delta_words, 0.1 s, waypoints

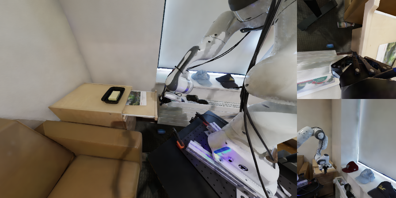R 142 512 566, -34 94 1, -94 -34 6, 0. Camera 480, 3 63 78, 100 -5 0

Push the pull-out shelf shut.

R left 5 down 10 away 9 tipaway 0
